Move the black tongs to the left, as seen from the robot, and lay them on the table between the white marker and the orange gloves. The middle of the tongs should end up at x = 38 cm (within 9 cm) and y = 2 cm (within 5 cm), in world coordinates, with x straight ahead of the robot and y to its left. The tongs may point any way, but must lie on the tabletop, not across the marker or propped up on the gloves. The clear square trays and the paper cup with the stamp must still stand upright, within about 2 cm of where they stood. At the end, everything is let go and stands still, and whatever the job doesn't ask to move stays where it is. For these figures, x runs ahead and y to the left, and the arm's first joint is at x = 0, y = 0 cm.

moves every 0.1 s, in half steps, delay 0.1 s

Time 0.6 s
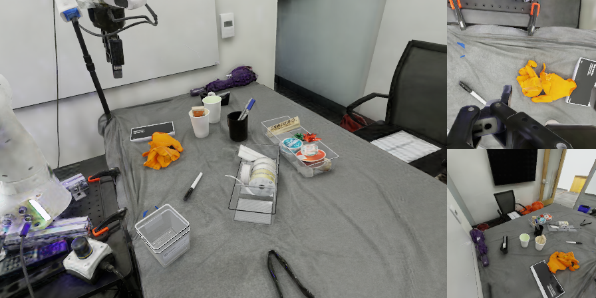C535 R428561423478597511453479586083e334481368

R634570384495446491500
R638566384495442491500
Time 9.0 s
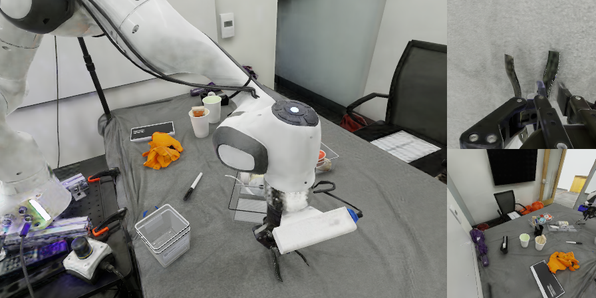C535 R522634343501600502403501478004e428508385

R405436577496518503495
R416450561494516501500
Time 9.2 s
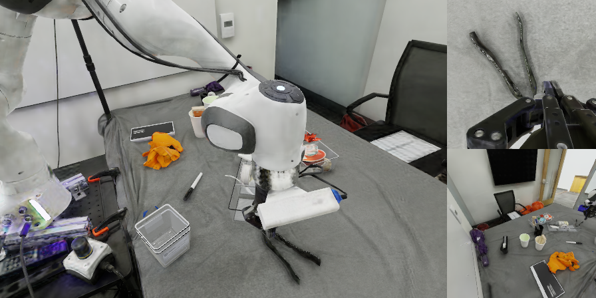C535 R516630350499600503402499481000e424502388

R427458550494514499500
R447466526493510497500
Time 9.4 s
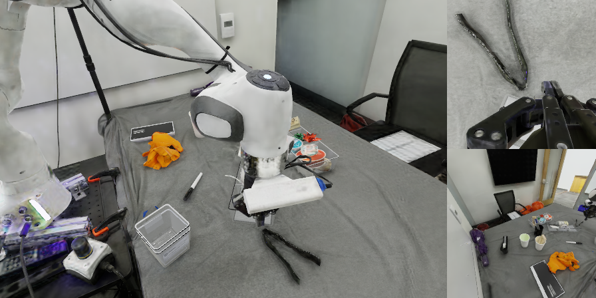C535 R511628356498600503401498484000e420498390

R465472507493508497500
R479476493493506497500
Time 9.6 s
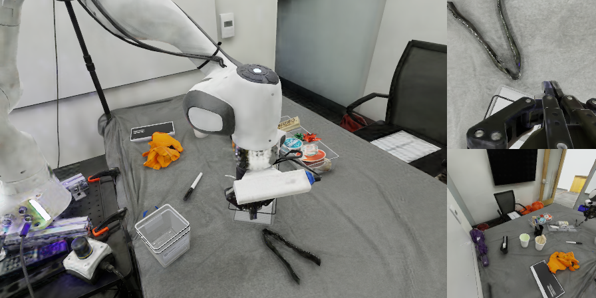C535 R508627358498600503401498485000e418495390

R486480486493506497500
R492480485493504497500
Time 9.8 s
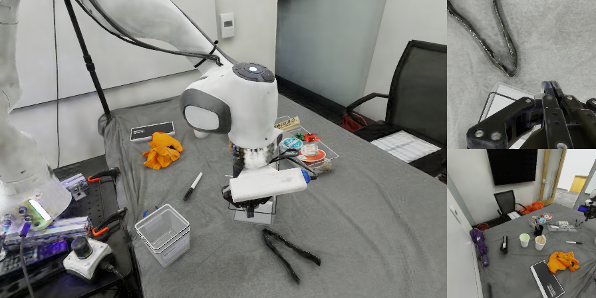C535 R508627358498600503401498486000e417495390

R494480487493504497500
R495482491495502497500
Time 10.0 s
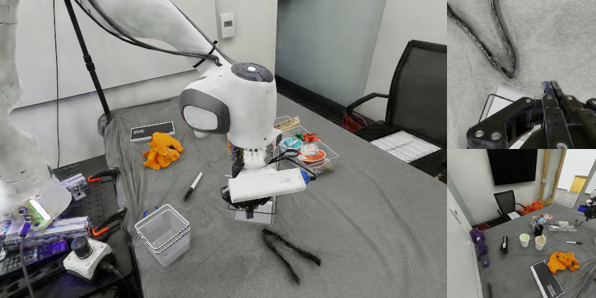C535 R507626357498600501401499487000e416494390

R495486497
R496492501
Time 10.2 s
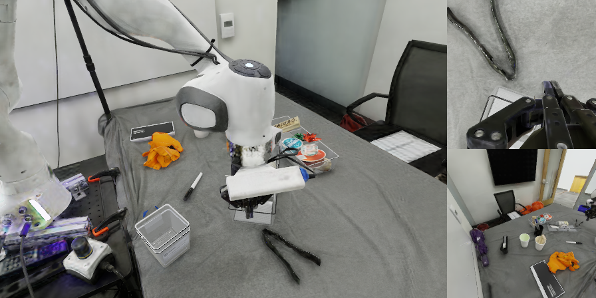C535 R507624357499600501401499487000e415493390

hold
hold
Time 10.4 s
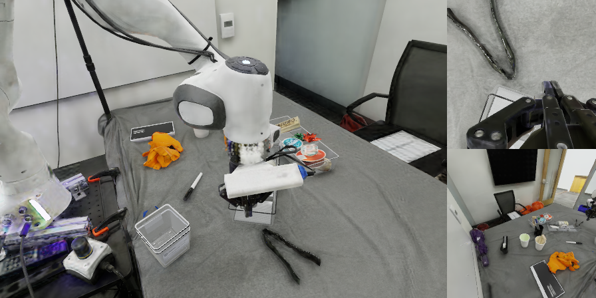C535 R507624357500600500401500487000e414493390

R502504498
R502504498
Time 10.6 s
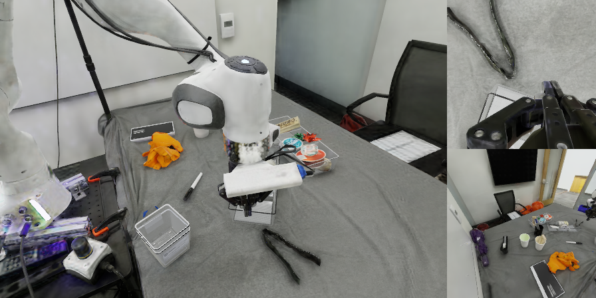C535 R506624357500600500401500487000e414492390

R504504497
R504504497
R504504497
R504504497
R504504497
R504504497
R519512493500494500540
R535520489500488500540
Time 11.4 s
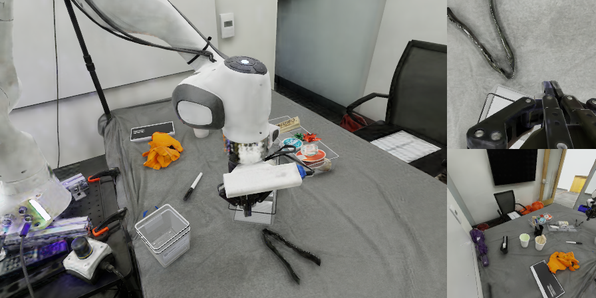C535 R506624357500600500401500487003e414493390

R554530484500476500540
R572538481500466500540
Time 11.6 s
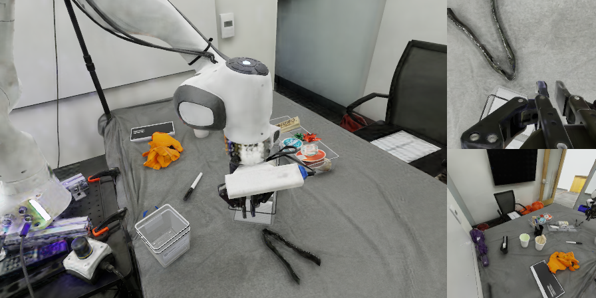C535 R508625356500600499401500484021e416494390

R580544480502456502540
R584548481502452502540
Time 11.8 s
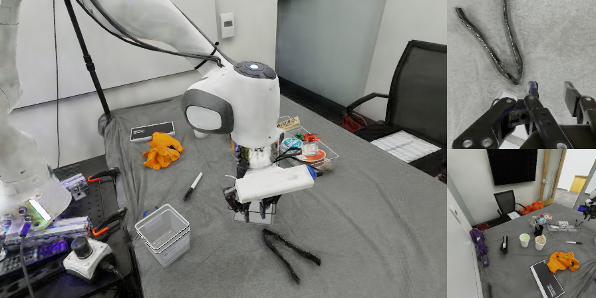C535 R513627354501600499403500475040e420497390

R580552482503450504540
R576556484503450504534
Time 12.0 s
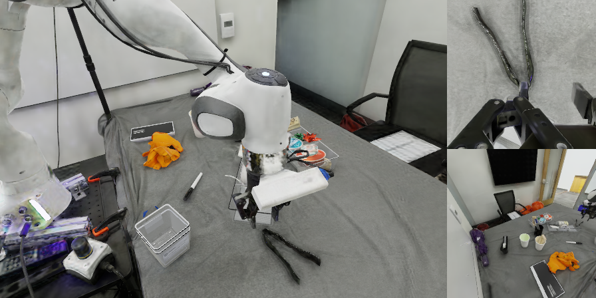C535 R518631353501600498407501464058e424502388

R567562488505452505525
R559570491505456505515
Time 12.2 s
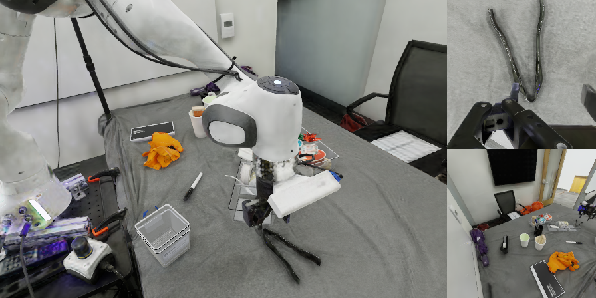C535 R523634351501600498412500453077e427506387

R545576493505466505506
R536582496505476503500
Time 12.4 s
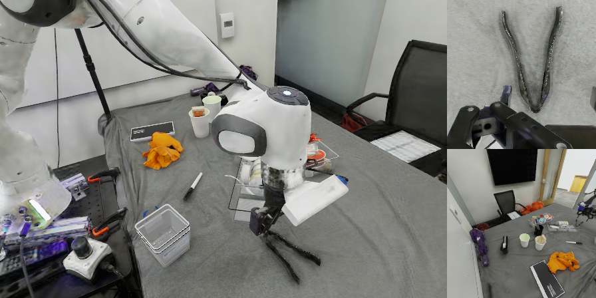C535 R526639350501600498416500446083e430511385

R526578500505486503500
R522572501504490501500e527556464
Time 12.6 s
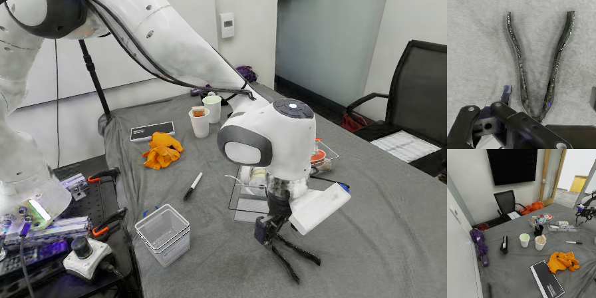C535 R526645350499600498418498443083e433515384

R521556503504494499500e521544462
R518544501506496499500
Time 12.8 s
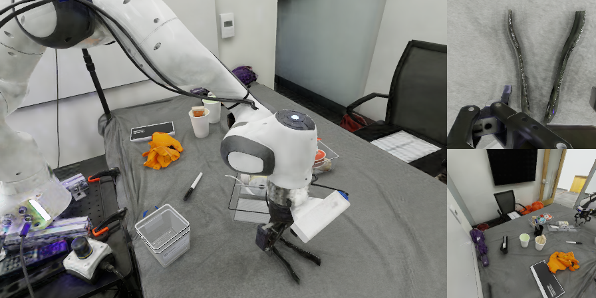C535 R527650350499600498419498441083e434518383

R518526499
R516512502
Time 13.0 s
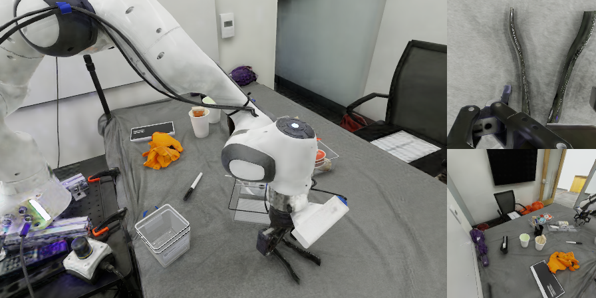C535 R527653350499600499420498441083e435520381

R517506503
R515504506
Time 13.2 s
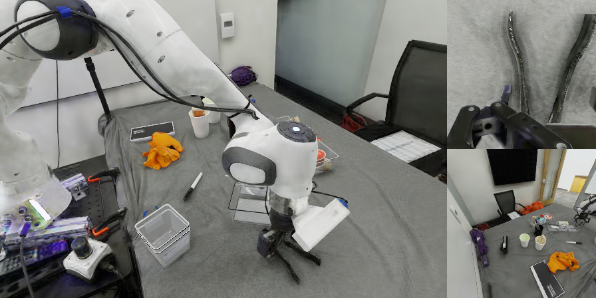C535 R527653349499600499419499441083e435520380

R513504506
R511504506
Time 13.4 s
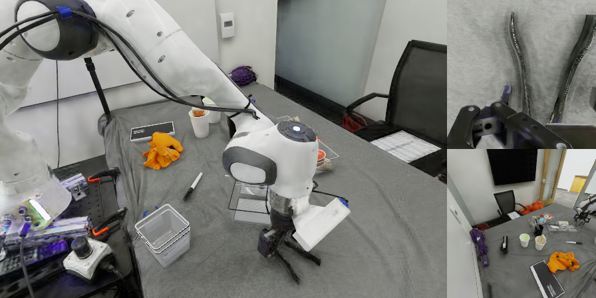C535 R528653350499600499420499441083e435520380

R509506503
R506504501
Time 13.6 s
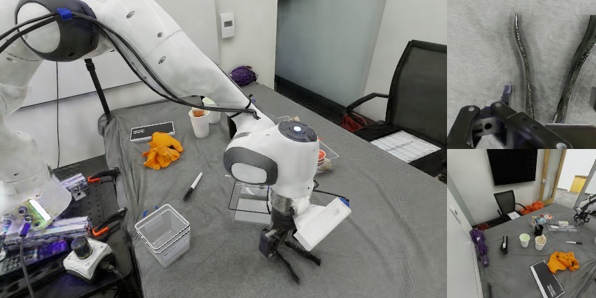C535 R529653350500600500420500440083e436521380

hold
hold
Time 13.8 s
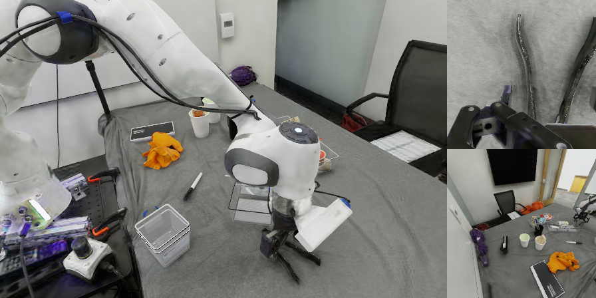C535 R529654350500600500420500441083e436521379

R496498503
R496498503
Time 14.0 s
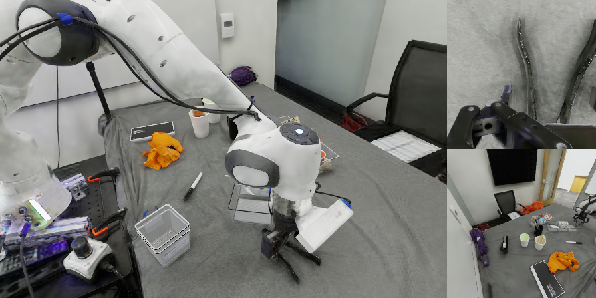C535 R530654350500600500420500441083e436522379

R494498503
R496498503
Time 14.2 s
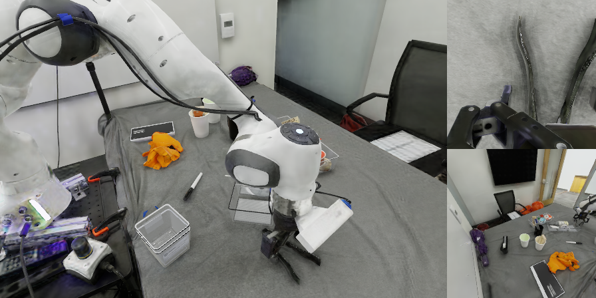C535 R529654350500600500419500441083e436522379

R496498501
hold
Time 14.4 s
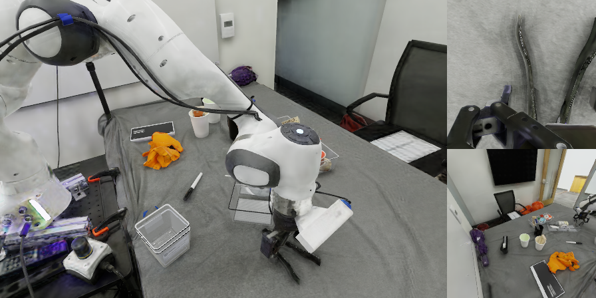C535 R529654350500600500419500441083e436522379

hold
hold
R498498500498500500460
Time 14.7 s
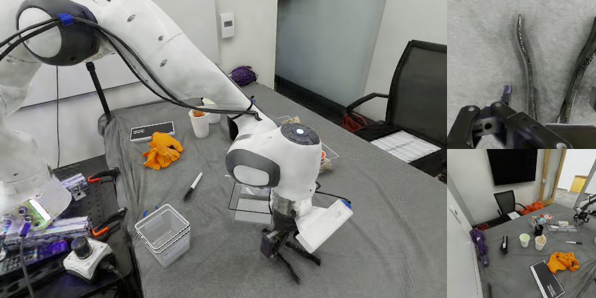C535 R529654350499600501419500441083e436522379

R498498500498500500460
R498498500498500500460
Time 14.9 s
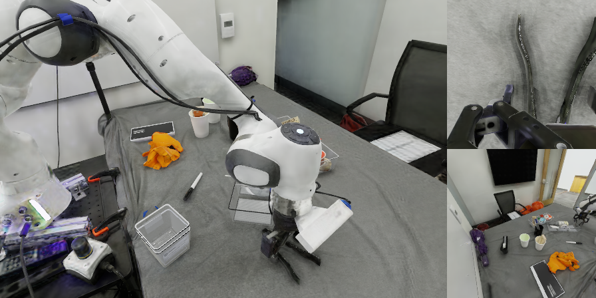C535 R529654350499600500419500441069e436522379

R498498502500500500460
R498498500500500500460
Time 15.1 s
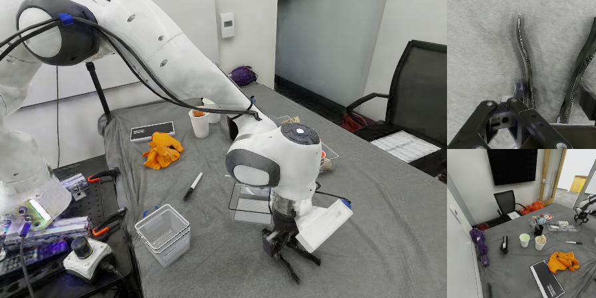C535 R529654350499600500419500441050e436522379

R498498500500500500460
R498498500500500500460
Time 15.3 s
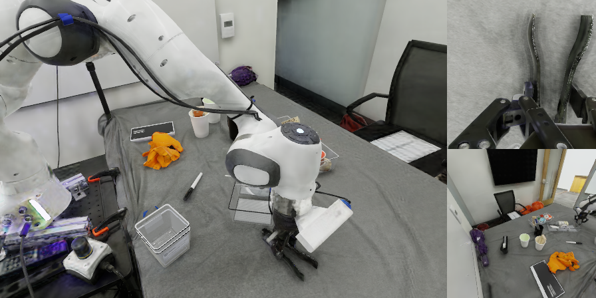C535 R529654350499600500419500441031e436522379

R498498500500500500469
R498500500500500500479
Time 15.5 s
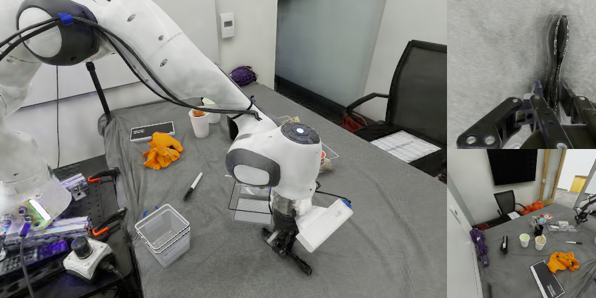C535 R529654350499600500419500441021e436522379

R498500500500500500479
R496478501500500500479
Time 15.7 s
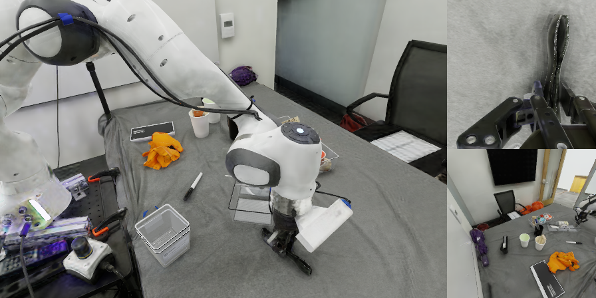C535 R529654350499600500419500441021e436521379

R496458503
R487426510500504500490
R478402517500508500490
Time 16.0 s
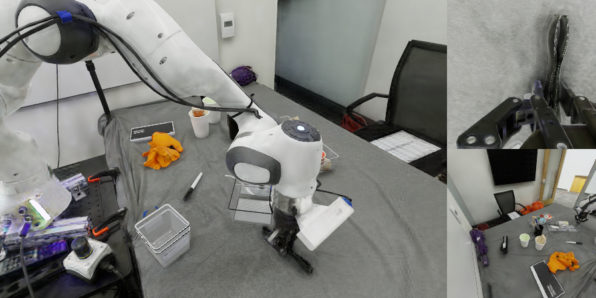C535 R530651351500600500419500441021e435520380

R457388535500514500490
R437384550500518500490
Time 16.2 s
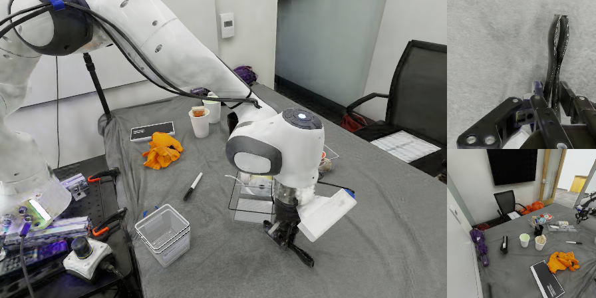C535 R530643352500600500418500443021e433515381

R419398565500522502490e419386527
R406414573500522502490e415392527
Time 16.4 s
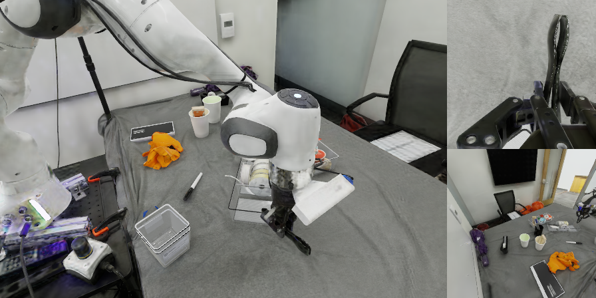C535 R527635356500600500415500448021e428508383

R404434571500522502490
R407450567500522500490
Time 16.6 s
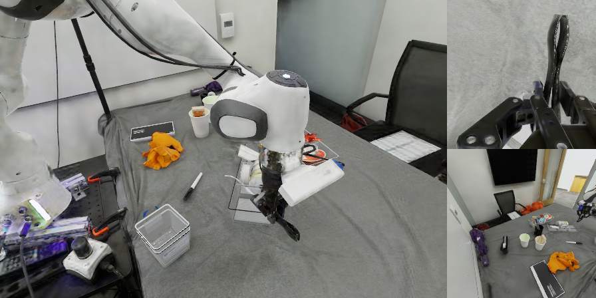C535 R521630362499600500412499453021e423502386

R420462557500520498490
R430472547499518496490
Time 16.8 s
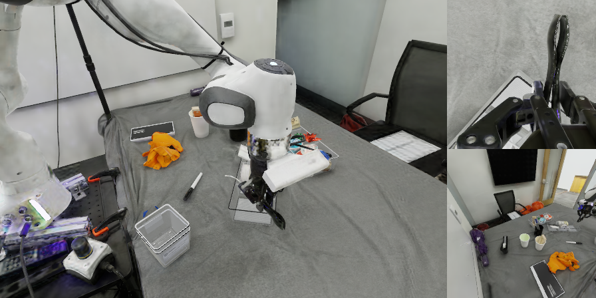C535 R515627367498600501409498458021e419497387

R454482527497512496490
R473488510497506494490
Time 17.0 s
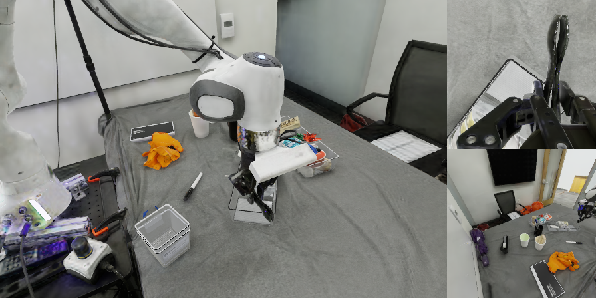C535 R511625371497600501408498461021e416494389

R488492498497504494490
R497496492497502494490
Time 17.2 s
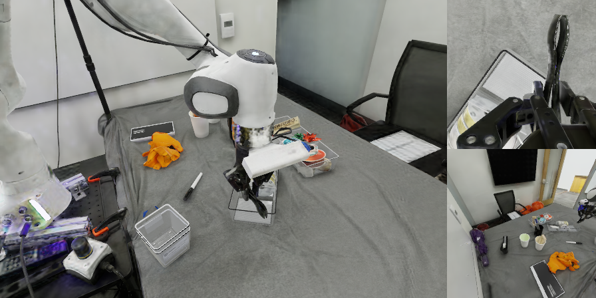C535 R509625372497600501407498462021e415493389

R501496492497500494490
R503496493497500494490
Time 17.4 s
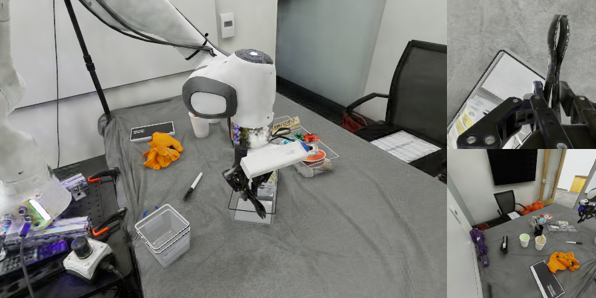C535 R509625371497600501407498463021e414492389

R501496496
R500496498
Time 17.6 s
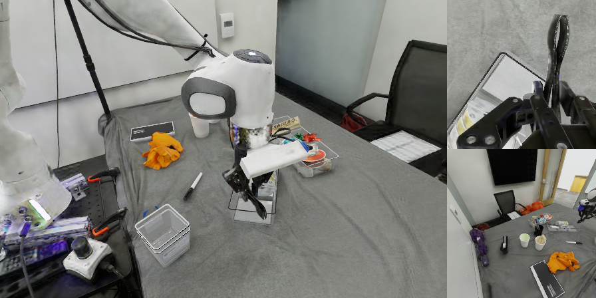C535 R509625371499600500407499463021e414492389

hold
hold
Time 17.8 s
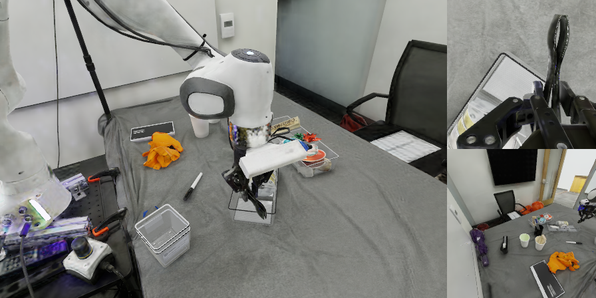C535 R509624371499600500407499463021e414492389

hold
hold
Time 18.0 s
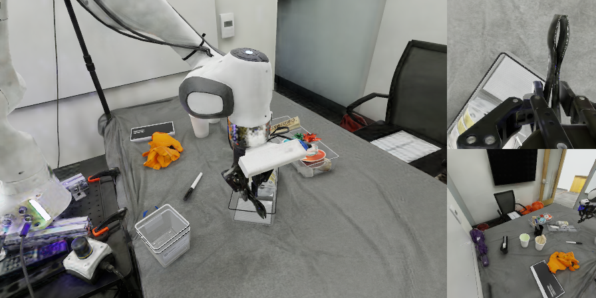C535 R509624371500600500407500463021e413492389

hold
R481496521500506500490
R462492540500514500490
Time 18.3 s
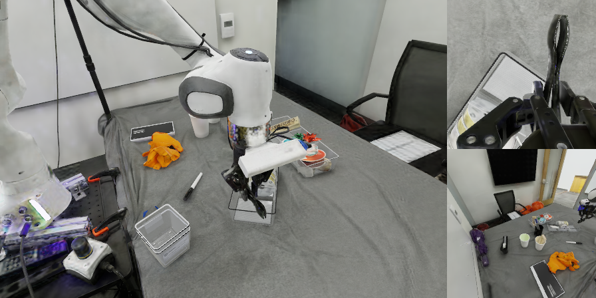C535 R509624371499600500407499463021e413491389

R430486571500524500490
R407482593500532500490
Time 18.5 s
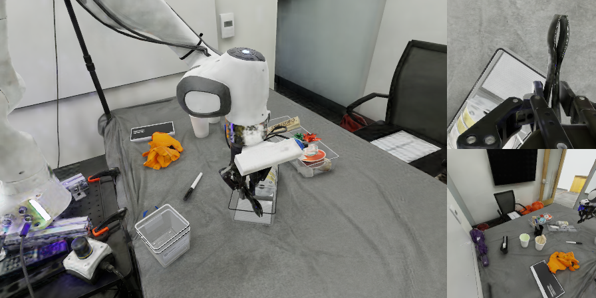C535 R506624375499600500405499468021e411490390

R384482613502540500490
R369484623502546498490
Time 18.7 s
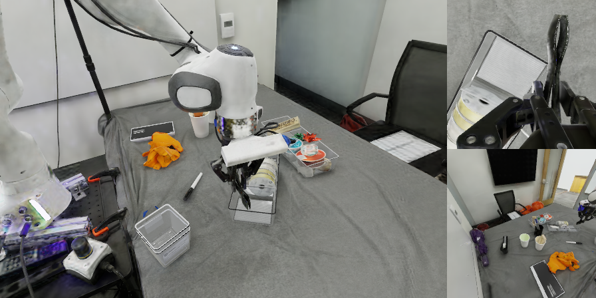C535 R499623383499600499403499478021e406487392

R360490627502548498490
R357494625502548498490
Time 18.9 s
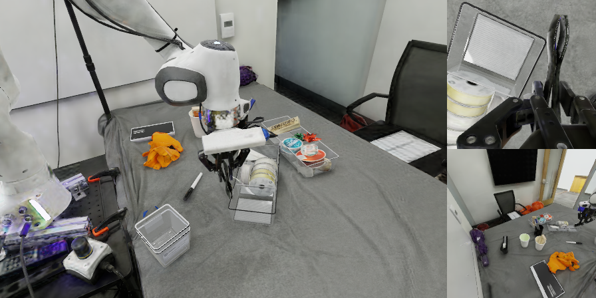C535 R489623394499600500401499490021e399483394

R359506623502548498490
R363516620502546498490
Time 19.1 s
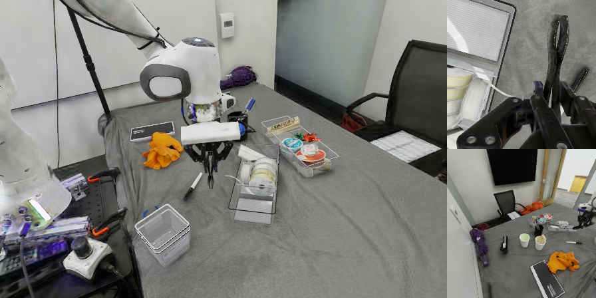C535 R479624404499600500400499502021e393480395

R372536615502542498490
R383552609502538498490
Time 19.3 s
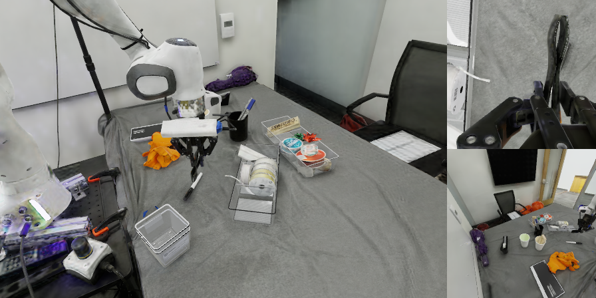C535 R468626413499600500401499513021e389479396

R405572590500530498490
R424586572500526500490
